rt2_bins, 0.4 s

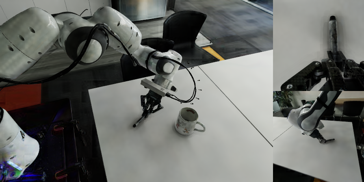R 551 68 17, -55 -33 -77, -51 86 0, 15. Camera 308 -440 766, 25 65 -72, 94 -34 1

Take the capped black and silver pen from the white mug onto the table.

0 129 127 127 129 128 128 96
